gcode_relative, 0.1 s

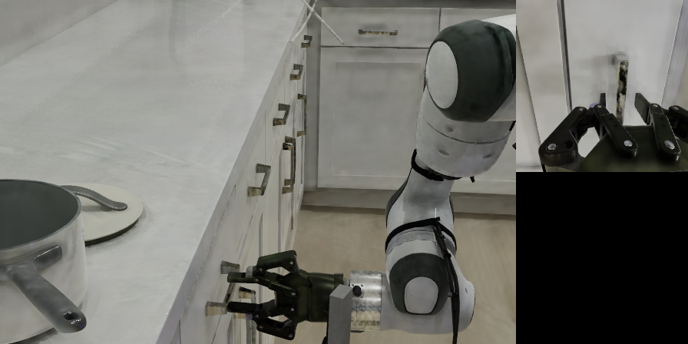R 701 107 -157, 55 84 0, -1 1 100, 45. Camera -331 586 458, 84 -42 -35, -45 -89 0

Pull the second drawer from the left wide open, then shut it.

G91 G1 X0.0 Y0.0 Z0.0 A0.0 B0.0 C0.0 S5.2
